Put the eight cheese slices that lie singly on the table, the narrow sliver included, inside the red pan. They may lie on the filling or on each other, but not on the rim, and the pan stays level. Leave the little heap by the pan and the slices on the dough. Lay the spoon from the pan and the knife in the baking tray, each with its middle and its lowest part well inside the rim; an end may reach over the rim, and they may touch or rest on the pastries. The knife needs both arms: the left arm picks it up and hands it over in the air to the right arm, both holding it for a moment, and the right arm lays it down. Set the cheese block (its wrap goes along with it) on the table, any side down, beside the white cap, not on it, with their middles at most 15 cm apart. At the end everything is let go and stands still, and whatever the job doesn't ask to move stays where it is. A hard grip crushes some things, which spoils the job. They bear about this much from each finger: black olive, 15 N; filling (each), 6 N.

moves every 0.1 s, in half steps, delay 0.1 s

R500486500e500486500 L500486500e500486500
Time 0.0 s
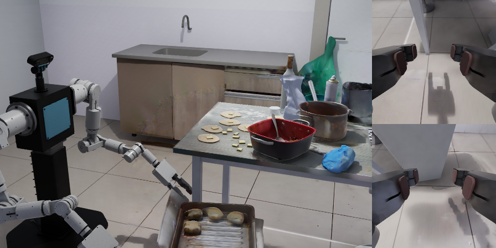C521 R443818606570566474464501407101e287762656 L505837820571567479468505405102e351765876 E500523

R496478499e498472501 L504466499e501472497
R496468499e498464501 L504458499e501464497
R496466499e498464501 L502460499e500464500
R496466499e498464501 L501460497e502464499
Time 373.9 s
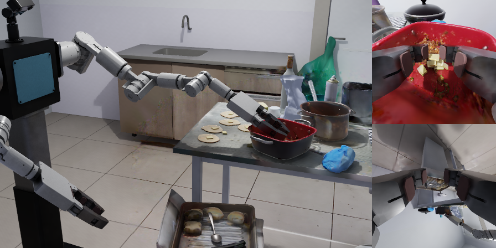C521 R425704555561574529465493594055e303679547 L608671663579549462455503411035e449630745 E520557

hold
hold
hold
hold
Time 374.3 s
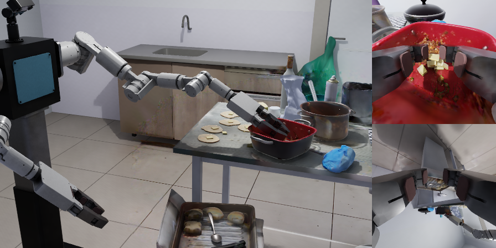C521 R425704555561574529465493594055e303679547 L608671663579549462455503411035e449630745 E520557

hold
hold
hold
hold
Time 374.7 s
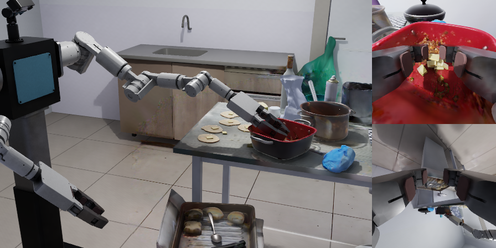C521 R425704555561574529465493594057e303679547 L608671663579549462455503411035e449630745 E520557

hold
hold
R500500500500500500505
hold
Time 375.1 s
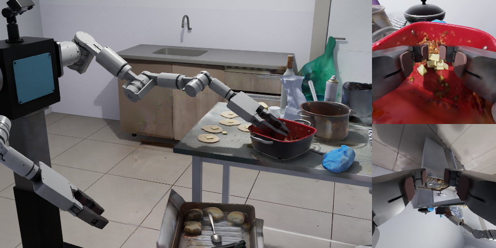C521 R425704555561574529465493594058e303679547 L608671663579549462455503411035e449630745 E520557

hold
R500500500500500500506
hold
hold
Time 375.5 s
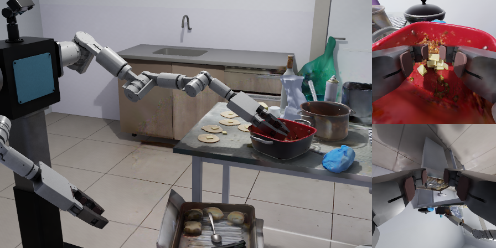C521 R425704555561574529465493594057e303679547 L608671663579549462455503411035e449630745 E520557

R500500500500500500506
hold
hold
R500500500500500500505
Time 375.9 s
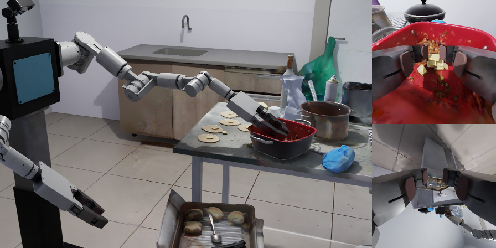C521 R425704555561574529465493594055e303679547 L608671663579549462455503411035e449630745 E520557

hold
hold
hold
hold
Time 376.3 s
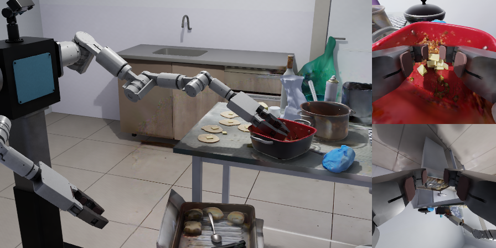C521 R425704555561574529465493594058e303679547 L608671663579549462455503411035e449630744 E520557

hold
hold
hold
hold
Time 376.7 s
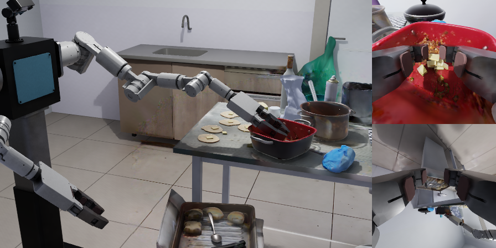C521 R425704555561574529465493594057e303679547 L608671663579549462455503411035e449630744 E520557

hold
hold
hold
hold
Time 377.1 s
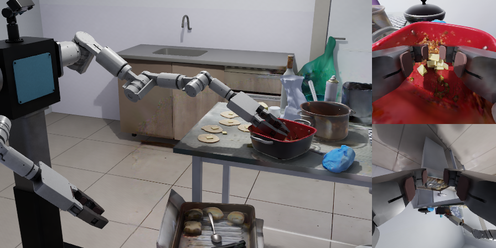C521 R425704555561574529465492594054e303679547 L608671663579549462455503411035e449630744 E520557

R500502500500500500506
hold
hold
R500500500500500500506
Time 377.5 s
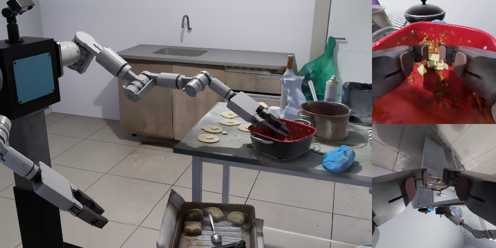C521 R425704555561574528465493594055e303679547 L608671663579549462455503411035e449630744 E520557

hold
hold
R500500500500500500505
hold
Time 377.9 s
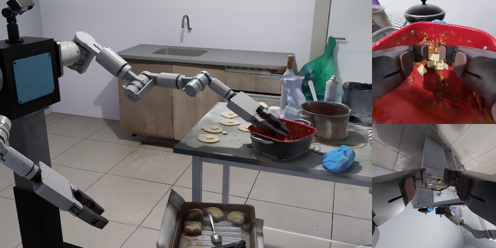C521 R425704555561574528465493594058e303679547 L608671663579549462455503411035e449630744 E520557

hold
R500500500500500500505
hold
hold
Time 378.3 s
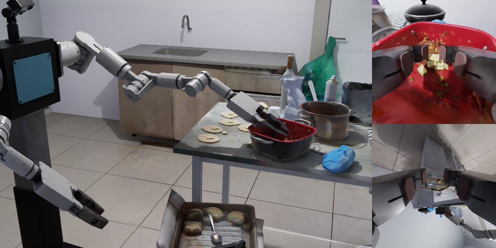C521 R425704555561574528465493594056e303679547 L608671663579549462455503411035e449630744 E520557

hold
hold
hold
hold
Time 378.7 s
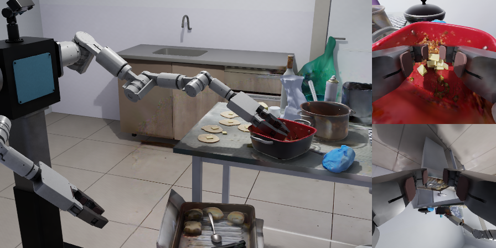C521 R425704555561574528465493594055e303679547 L608671663579549462455503411035e449630744 E520557

hold
hold
hold
hold
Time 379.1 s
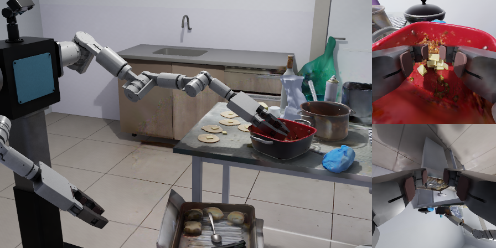C521 R425704555561574528465493594057e303679547 L608671663579549462455503411035e449630744 E520557

hold
hold
R500500500500500500505 L500500500498500500517
L500500500498500500517
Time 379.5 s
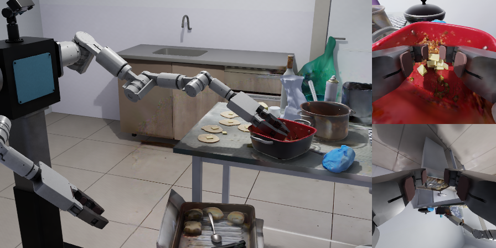C521 R425704555561574528465493594057e303679547 L608671663579549462455503411041e449630744 E520557

hold
R500502500500500500506 L500500500500500500505
hold
hold
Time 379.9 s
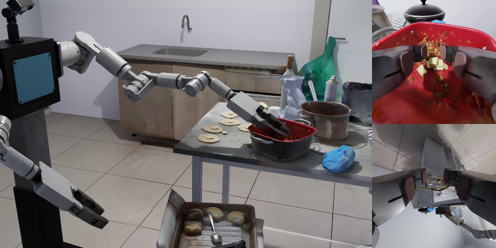C521 R425704555561574528465493594055e303679547 L608671663579549462455503411045e449630745 E520557

R500500500500500500505 L500500500500502500508
hold
hold
R500500500500500500505 L500502500500500500508
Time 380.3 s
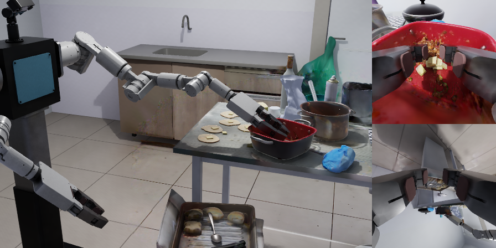C521 R425704555561574528465493594055e303679547 L607671663578549461454502411047e449630745 E520557

hold
hold
R500500500500500500505 L500500500500500500507
hold
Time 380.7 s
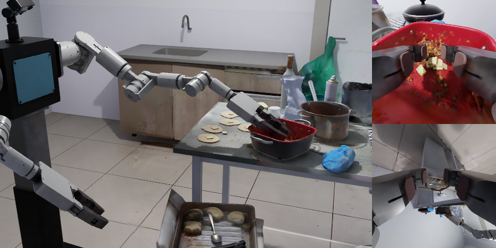C521 R425704555561574528465493594058e303679547 L608671663578549461454503411050e449630745 E520557

hold
L500500500500500500505
hold
hold
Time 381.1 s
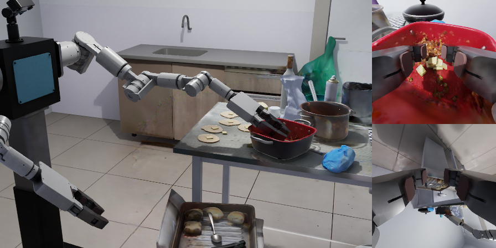C521 R425704555561574528465493594056e303679547 L608671663578549461454503411049e449630745 E520557

hold
L500500500500500500509
hold
hold
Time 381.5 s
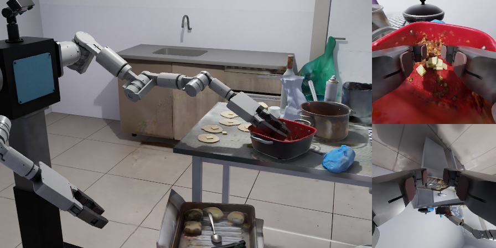C521 R425704555561574528465493594054e303679547 L608671663578549461454503411046e449630745 E520557

R500500500500500500505 L500500500500500500507
hold
hold
R500500500500500500505 L500500500500500500505
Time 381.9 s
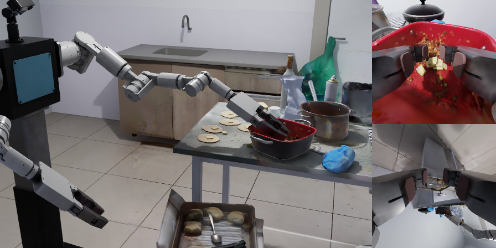C521 R425704555561574528465493594056e303679547 L608671663578549461454503411045e449630745 E520557

L500500500500500500505
hold
R500500500500500500506
L500500500500500500508
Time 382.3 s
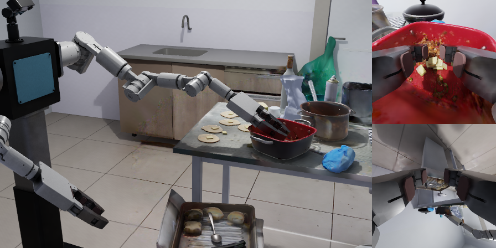C521 R425704555561574528465493594058e303679547 L608671663578549461454503411047e449630745 E520557

hold
R500502500500500500506
L500500500500500500509
hold
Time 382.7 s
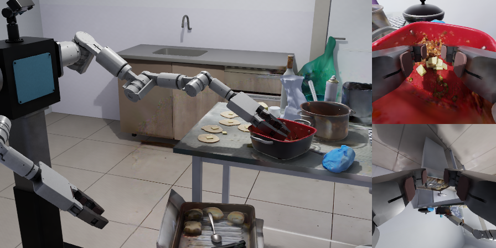C521 R425704555561574528466493594055e303679547 L608671663578549461454503411051e449630745 E520557

R500500500500500500505
L500500500500500500506
hold
R500500500500500500505
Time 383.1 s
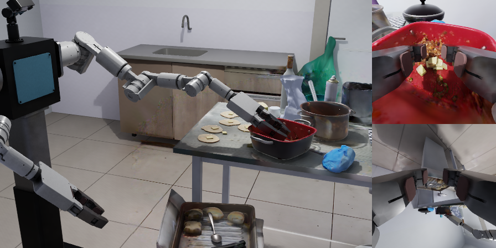C521 R425704555561574528466493594054e303679547 L608671663578549461454503411048e449630745 E520557

hold
L500500500500500500506
hold
hold
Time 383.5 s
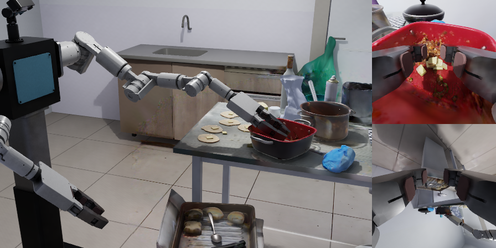C521 R425704555561574528466493594058e303679547 L608671663578549461454503411045e449630745 E520557

L490494507500496500509
L481486513500492500500
L458470531500484498500
L439458544500478498507
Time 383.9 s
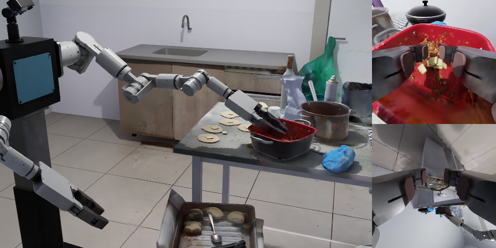C521 R425704555561574528466493594057e303679547 L605667665580548465459503409046e447634745 E520557

L423450549500474498500
R500500500500500500505 L415444552498470498500
L411448556498470496500
L412452558500470496507
